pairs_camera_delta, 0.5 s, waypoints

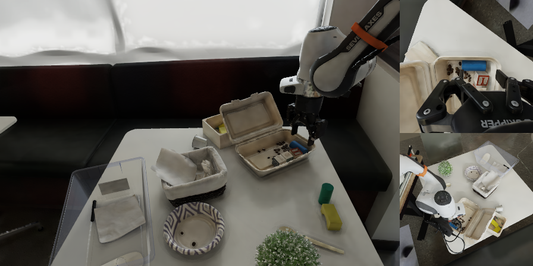R 338 18 853, 7 83 56, 44 47 -76, 70. Camera 581, -8 -83 -56

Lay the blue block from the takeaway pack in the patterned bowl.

position x=-5 y=+3 z=+16 rotation rx=-0.1 ry=+0.4 rz=+0.5 grip=-1
